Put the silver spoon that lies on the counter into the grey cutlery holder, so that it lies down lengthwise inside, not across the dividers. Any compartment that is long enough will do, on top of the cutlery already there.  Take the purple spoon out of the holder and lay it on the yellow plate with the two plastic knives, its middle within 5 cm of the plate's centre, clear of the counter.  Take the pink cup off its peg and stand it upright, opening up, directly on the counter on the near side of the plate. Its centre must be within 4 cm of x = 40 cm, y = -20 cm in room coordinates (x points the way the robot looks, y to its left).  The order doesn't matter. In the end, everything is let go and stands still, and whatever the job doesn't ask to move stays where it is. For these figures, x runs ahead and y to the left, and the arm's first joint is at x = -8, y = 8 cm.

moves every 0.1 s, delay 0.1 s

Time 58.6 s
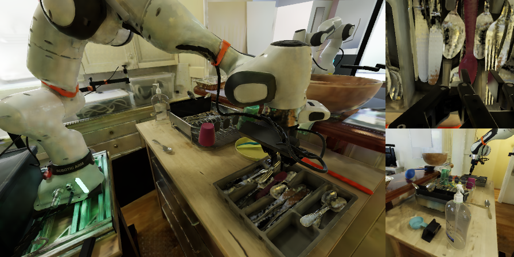C526 R566587352516598510446500584021e447480368

R496525494498498503500
R499521495498498502500
R501518497
R503516498
R504515499
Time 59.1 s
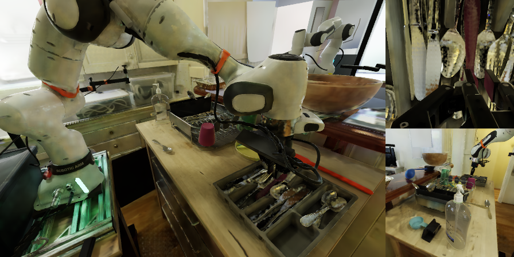C526 R563594350513599508446500584017e448481368

R504515499499499501500
R504513499
R505512499
R506511499
R507509499
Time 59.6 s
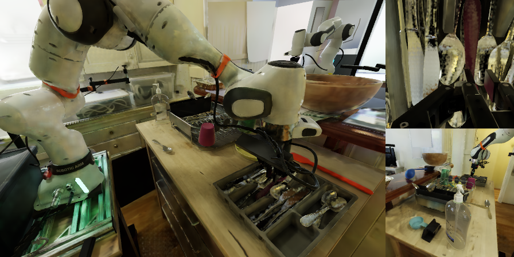C526 R563597350512599508445500584017e449482368

R507508499
R507506499
R507505499
R507505498
R507505498
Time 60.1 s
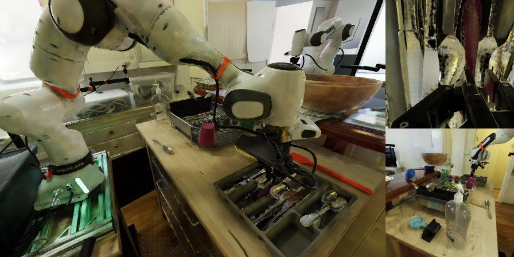C526 R563598350512599508445500584017e450483368

R506504499
R504502499
R502500500
hold
hold
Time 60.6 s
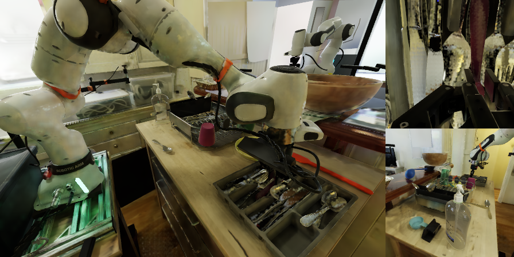C526 R565600350512599507445500584017e451485368

R498499500
R498499500
R498500500
R498500501
R498500501
R498500501
R498500501
R498500501
R498500501
R498500501
R498500501
R498500501
R498500501
R498499501
R499502501
R499504501
R500506501
R501507501
R502507501
R503507501
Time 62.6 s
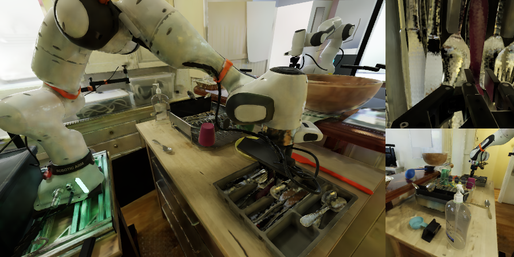C526 R564601350511599507445500583017e451485368

R503506501
R504506501
R504505500
R505504500
R505503500
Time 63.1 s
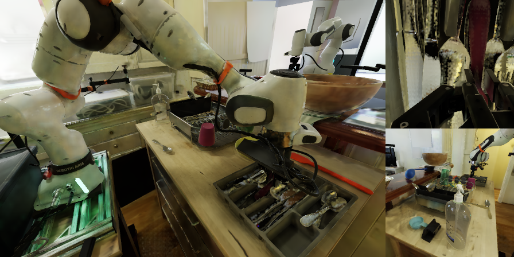C526 R564602350510599507445499583017e452486368

R505503500
R505503500
R505503500
R505503500
R505502500
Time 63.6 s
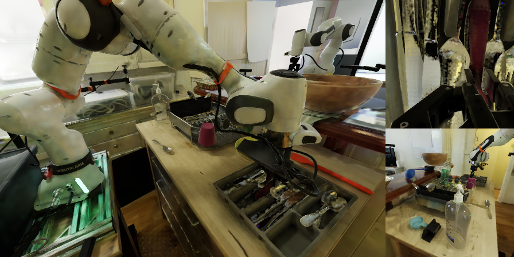C526 R564602350510599507445499583017e452486368

R505501500
R505500500
R504500500
R503500500
R502500500
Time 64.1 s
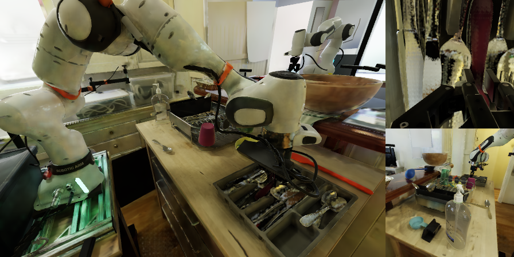C526 R564603350511599507445500583017e452486368

hold
hold
hold
hold
hold
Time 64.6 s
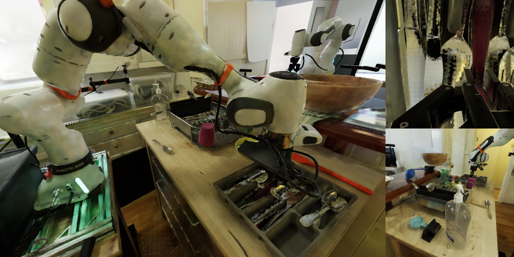C526 R565603350512599507445501583017e452486368

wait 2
R499501501
R499502501
R499502501
R499502501
R499502501
